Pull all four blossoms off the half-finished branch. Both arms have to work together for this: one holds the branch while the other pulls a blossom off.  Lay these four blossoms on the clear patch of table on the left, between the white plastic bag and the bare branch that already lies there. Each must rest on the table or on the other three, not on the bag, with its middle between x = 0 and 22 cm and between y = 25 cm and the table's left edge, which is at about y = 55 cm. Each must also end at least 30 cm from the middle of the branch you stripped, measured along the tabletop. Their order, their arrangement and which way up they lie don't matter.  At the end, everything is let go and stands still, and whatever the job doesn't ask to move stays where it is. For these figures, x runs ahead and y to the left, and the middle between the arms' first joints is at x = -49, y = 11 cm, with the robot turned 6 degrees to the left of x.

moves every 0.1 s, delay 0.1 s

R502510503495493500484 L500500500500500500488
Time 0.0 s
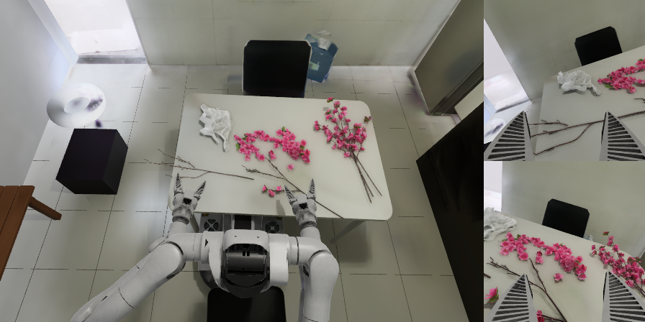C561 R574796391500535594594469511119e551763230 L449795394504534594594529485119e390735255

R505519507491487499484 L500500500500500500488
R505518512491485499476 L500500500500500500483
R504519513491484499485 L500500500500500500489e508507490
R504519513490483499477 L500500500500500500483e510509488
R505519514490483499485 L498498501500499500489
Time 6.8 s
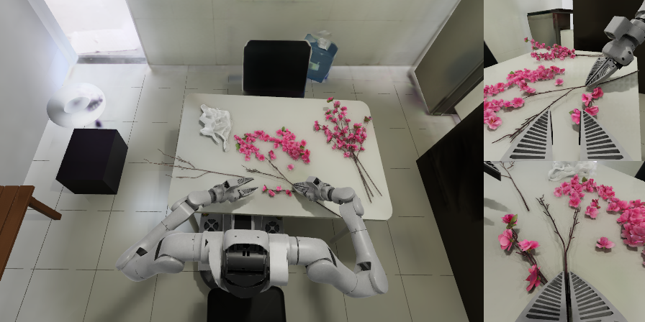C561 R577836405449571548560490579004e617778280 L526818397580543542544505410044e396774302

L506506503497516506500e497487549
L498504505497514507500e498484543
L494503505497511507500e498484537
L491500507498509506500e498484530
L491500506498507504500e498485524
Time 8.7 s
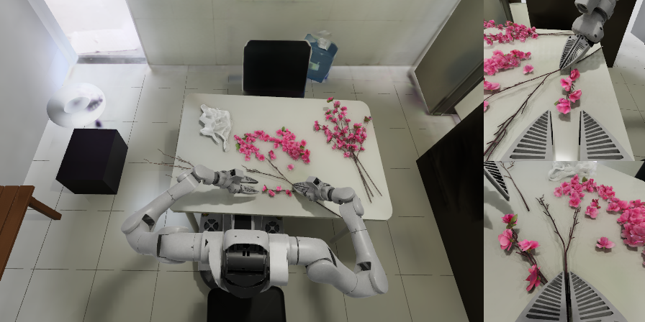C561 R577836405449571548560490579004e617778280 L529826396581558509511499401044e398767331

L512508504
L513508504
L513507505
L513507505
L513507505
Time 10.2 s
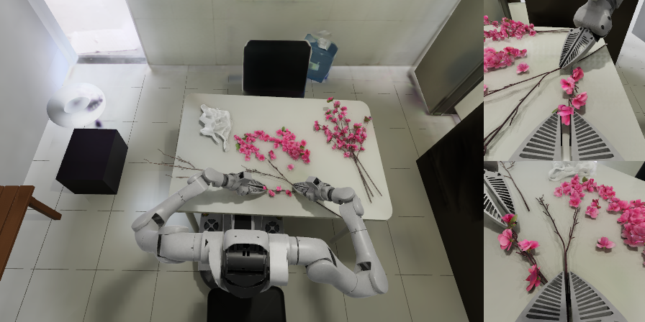C561 R577836404449571548560490579004e617778280 L539834398582557509511500401013e405773335

L498499501
L496498501
L491497501
L487496500
L488489500
L490483499
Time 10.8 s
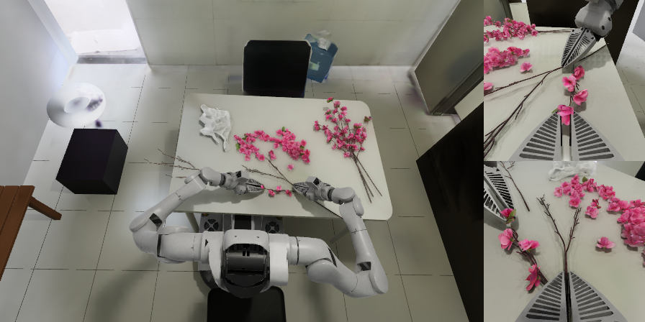C561 R577836404449571548560490579004e617778280 L535832399582557510512500401013e403771334

L487469504
L483457509
L489472508
L496492502
hold
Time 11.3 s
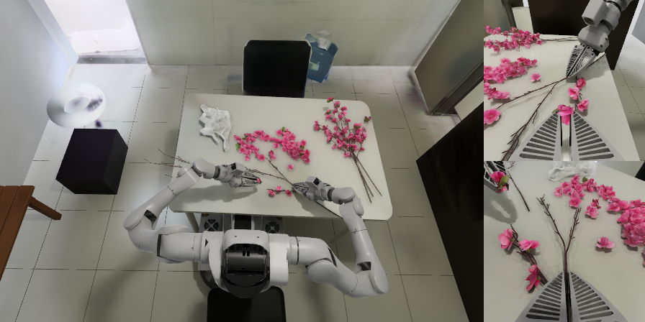C561 R577836404449571548560490579004e617778280 L530819402582557510512500401013e399766335

hold
hold
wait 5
L495500510501498500490e500501499
L480500536503494500490e501503498
L458503568506488500490e502506496
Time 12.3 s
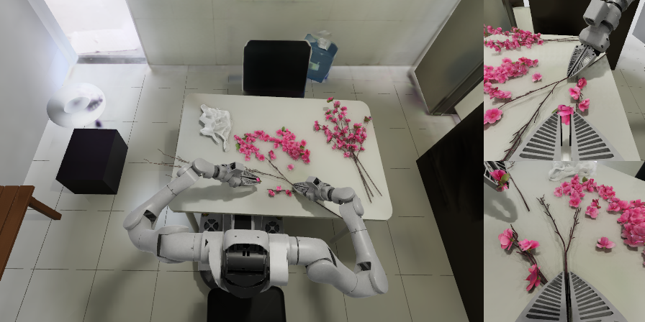C561 R577836404449571548560490579004e617778280 L528818405582557512513501401013e399766334

L437508585506484499490e503508495
L419516586505482500490e504510494
L406524577504482501490e505512493
L404532558501483502490e506512492
L412537537498485502490e505511493
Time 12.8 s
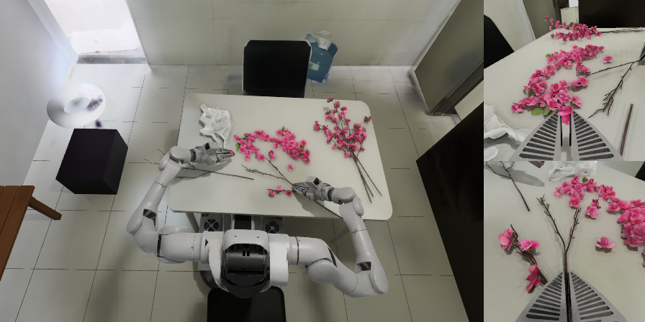C561 R577836404449571548560490579004e617778280 L489824446573555540541511410013e400769332

L431535519498489501490e504509493
L459525507498494500490e503506495
L485513500e502503498
L497504499
L499502500
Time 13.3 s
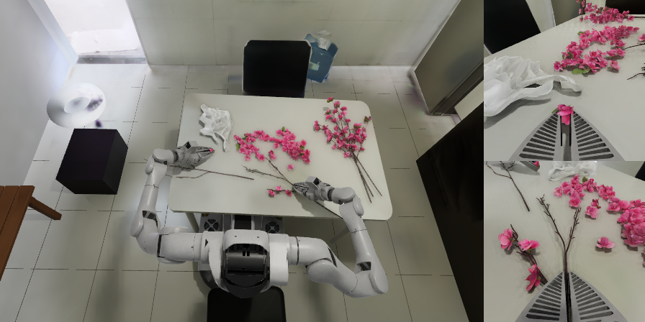C561 R577836404449571548560490579004e617778280 L466834455567557548553509416013e402772330

L499502500
L499502500
L499502500
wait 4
L500501500500500500526
L500501500500500500526
L500499499500500500520
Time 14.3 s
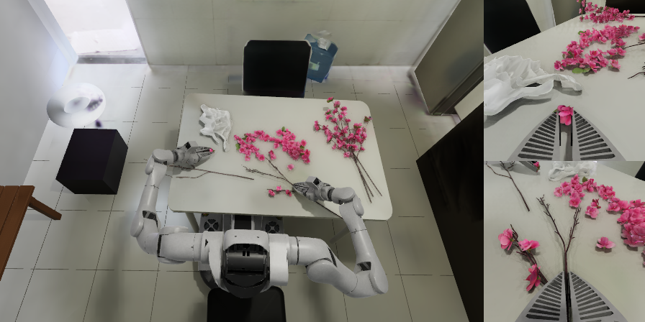C561 R577836404449571548560490579004e617778280 L465835455566557548553510416026e402773329

L500498499
L498489497
L496482496
L495471493500500500487
L493464490500500500487e483483490
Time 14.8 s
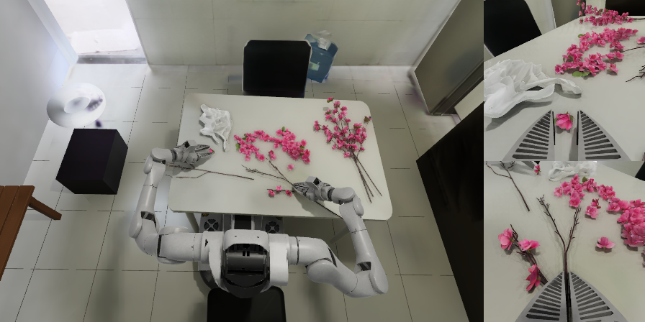C561 R577836404449571548560490579004e617778280 L464829454566557548553510416033e400771328

L496477493500500500494e487486494
L495495497
hold
hold
hold
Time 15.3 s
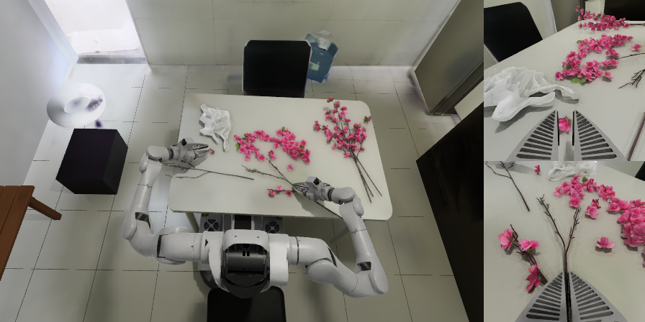C561 R577836404449571548560490579004e617778280 L463822451566557548553510416023e396768326

hold
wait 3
L506499500500501501500e500499503
L521497499502505502500e502498508
L541493497504511503500e503497514
L557488493507516504500e505494520
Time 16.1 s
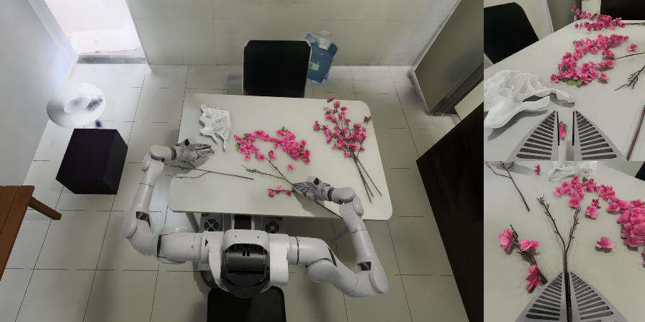C561 R577836404449571548560490579004e617778280 L469822450568558545548511413023e397767328

L569485488509521505500e506492524
L576486480511524506500e507490528
L580486471511526506500e508488529
L577489462511527506500e508486529
L571492454511528506500e508484528
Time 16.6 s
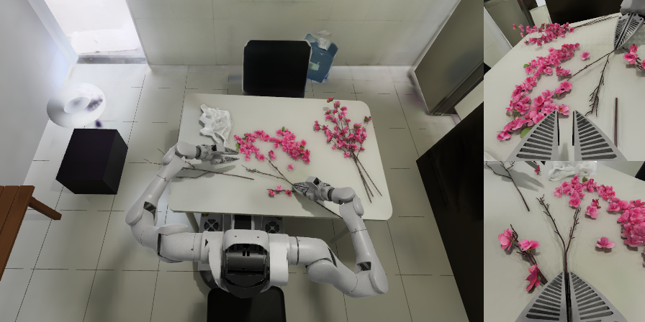C561 R577836404449571548560490579004e617778280 L506820436577559524509527404023e401763340

L561497448511527506500e508483526
L550500446510526506500e507483524
L538503447508524505500e507483522
L528504451507521504500e506485518
L518505458506517504500e505487514
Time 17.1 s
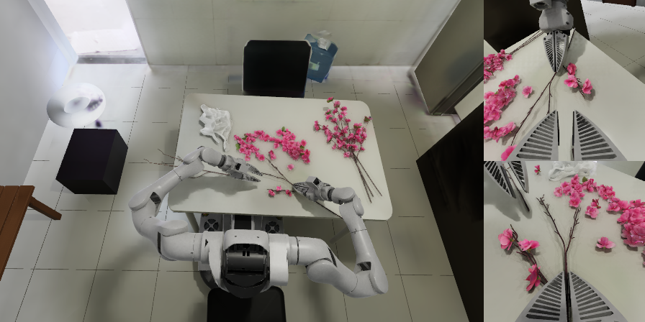C561 R577836404449571548560490579004e617778280 L533823406576565496464538415023e405756351

L511504469504513503500e504490511
L505502483503508502500e503493507
L501500494502503501500e501497503
hold
hold
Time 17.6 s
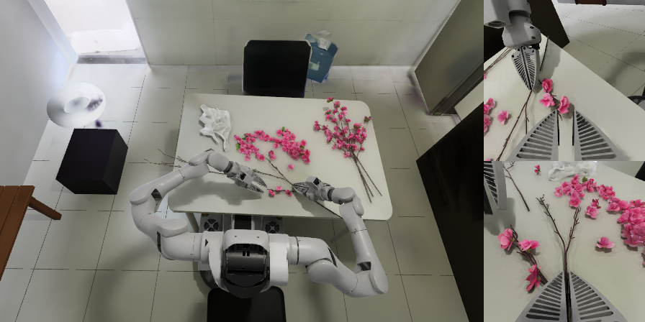C561 R577836404449571548560490579004e617778280 L537825394573567487450540423023e406753355

hold
hold
L504505501500501501500
L508509500
L511509499499500500500
L511509499498500500500
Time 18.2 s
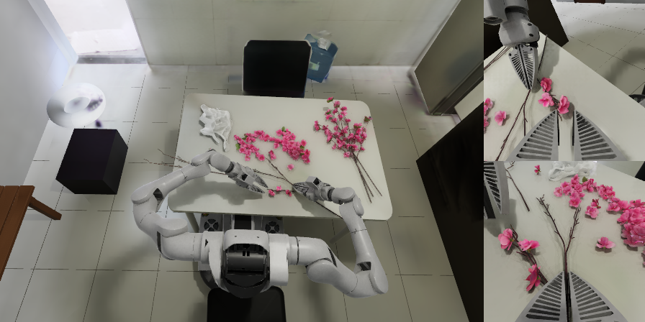C561 R577836404449571548560490579004e617778280 L539827394572568487449540424023e408754356

L511512499
L511512499
L511510499e509501507
L511511498e508501506
L508506501
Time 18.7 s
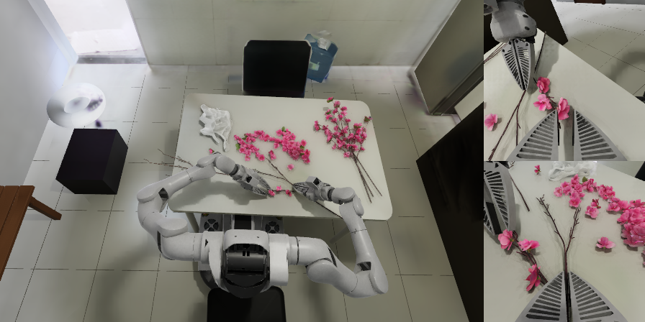C561 R577836404449571548560490579004e617778280 L544833393572568486449538423023e413756359

L507504499
L504503499
L503502499
L501502499500500501477
L501502499500500501477
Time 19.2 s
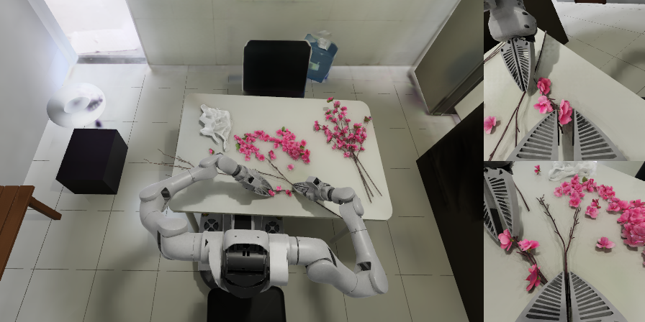C561 R577836404449571548560490579004e617778280 L546834393572568486449538423014e414757360

L500501499500500500494
L500501499500501500495
L500501499500501500495
L498501497
L496500495
